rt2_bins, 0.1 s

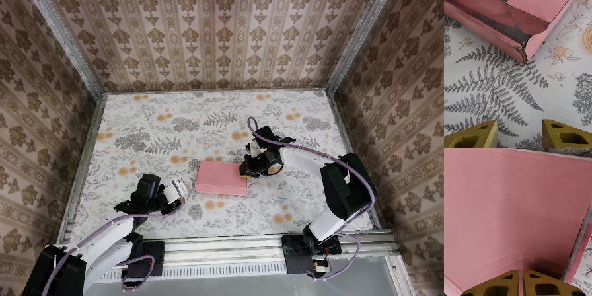R 257 -83 67, -1 56 -83, -1 -83 -56, 0. L 188 158 39, 42 -56 -72, -86 -49 -12, 25. Camera -146 25 935, 52 -3 -86, -5 -100 1

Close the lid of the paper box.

0 128 128 128 128 128 128 255 129 130 129 118 130 130 173
